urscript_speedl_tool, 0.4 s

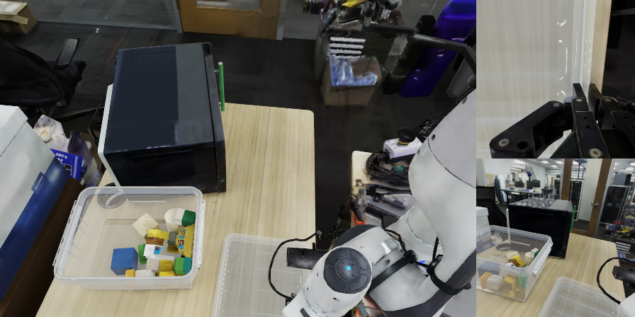R 169 828 158, 0 100 0, 99 0 -13, 10. Camera 849, 0 80 60, 100 0 0

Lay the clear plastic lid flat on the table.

speedl(in_tool([-0.001, -0.005, -0.026, 0.01, -0.01, 0.01]), a=5)
rq_move(154)
